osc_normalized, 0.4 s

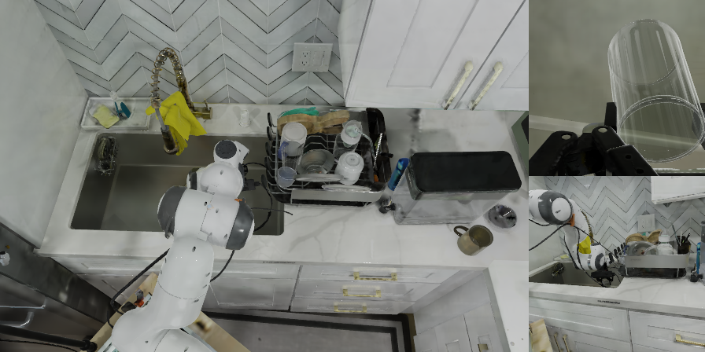R 598 318 -155, 19 19 -96, -72 70 0, 56. Camera 54 -250 1178, 41 30 -86, 60 -80 0

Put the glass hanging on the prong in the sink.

[-0.005, -0.003, 0.022, 0.000, 0.000, 0.000, -0.70]
